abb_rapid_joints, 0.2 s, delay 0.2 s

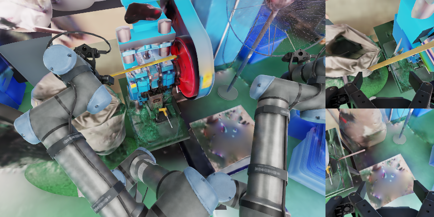R joints -109 -66 -106 -70 98 -17, 377 -454 480, 48 -1 -87, -1 -100 1, 88. L joints -45 -53 -110 -84 71 41, 374 298 489, 50 4 -87, 0 -100 -4, 88. Camera -112 23 1055, 54 0 -84, 1 -100 1
T_ROB_R: MoveAbsJ [-108.6,-66.3,-106.0,-69.7,98.5,-16.7], vmax, fine, tool0;
T_ROB_R: g_MoveTo 87.6;
T_ROB_L: MoveAbsJ [-44.7,-53.1,-109.6,-83.7,70.7,41.3], vmax, fine, tool0;
T_ROB_L: g_MoveTo 87.6;

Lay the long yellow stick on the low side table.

T_ROB_L: MoveAbsJ [-46.9,-57.0,-105.0,-88.6,70.4,50.6], vmax, fine, tool0;
